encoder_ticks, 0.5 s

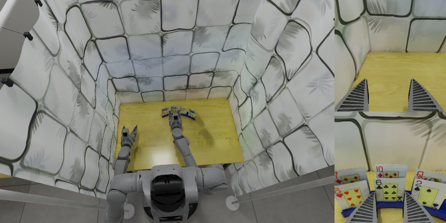R joints -77 3 -19 -107 7 -40 -23, 623 -84 48, 86 0 -50, 0 -100 -1, 58. L joints 104 16 -6 -140 -24 45 12, 494 273 101, 86 0 -50, 1 -100 1, 89. Camera -147 -12 1447, 49 -1 -87, -6 -100 -3
1176,2086,1837,836,2122,1597,1788,58,3231,2229,1977,457,1779,2562,2182,89

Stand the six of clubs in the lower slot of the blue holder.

1176,2085,1837,837,2120,1596,1788,71,3231,2229,1977,457,1779,2562,2182,90
